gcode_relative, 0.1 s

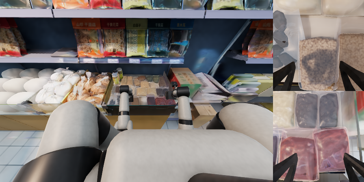R 511 -242 122, 58 -1 -82, -1 -100 0, 75. L 517 148 48, 34 1 -94, 5 -100 1, 74. Base. Camera 65 61 644, 70 0 -72, 0 -100 0

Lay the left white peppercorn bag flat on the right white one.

T1 G91 G1 X0.0 Y0.0 Z0.0 A0.0 B0.0 C0.0 S74.6
T2 G91 G1 X1.2 Y-1.6 Z-0.8 A-0.1 B0.3 C0.0 S75.5
